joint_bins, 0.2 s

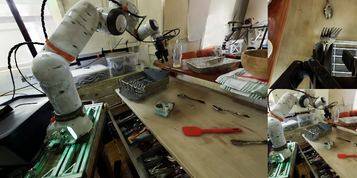R joints 32 48 18 -61 -39 98 -70, 620 419 245, 23 -37 -90, -84 -54 1, 47. Camera 291 -449 451, 5 90 -43, 99 -10 -11

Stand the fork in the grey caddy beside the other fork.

128 128 129 128 127 128 129 142
